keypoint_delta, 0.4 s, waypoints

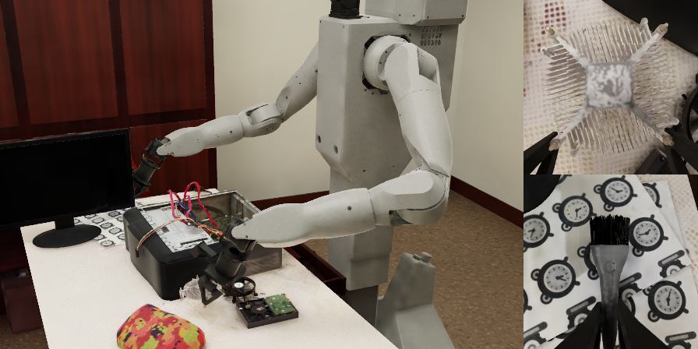R -488 812 1982, -55 82 -16, -28 -1 96, 13. L -123 811 1320, -36 91 23, 51 -2 86, 82. Base. Head 0 48. Camera 881, 0 34 94, 100 0 0

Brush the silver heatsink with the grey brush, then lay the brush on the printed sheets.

R489515497494498512502498488 L501514500493500490506501511 B500500500
